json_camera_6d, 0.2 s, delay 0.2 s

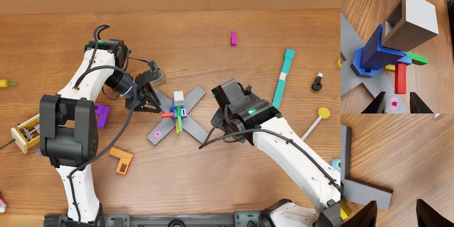R 163 28 834, -2 5 100, 84 54 -1, 41. L -40 -21 843, 72 50 49, 9 64 -77, 25. Camera 913, 0 -34 -94
{"right": {"position": [0.163, 0.028, 0.834], "rotation": [0.535, -0.843, 0.059, 0.844, 0.536, -0.009], "gripper": 0.041}, "left": {"position": [-0.040, -0.021, 0.843], "rotation": [0.692, -0.592, -0.413, 0.086, 0.635, -0.767], "gripper": 0.025}}

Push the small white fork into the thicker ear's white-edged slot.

{"right": {"position": [0.201, 0.008, 0.837], "rotation": [0.685, -0.695, 0.220, 0.710, 0.704, 0.013], "gripper": 0.041}, "left": {"position": [-0.040, -0.021, 0.843], "rotation": [0.692, -0.592, -0.413, 0.086, 0.636, -0.767], "gripper": 0.024}}
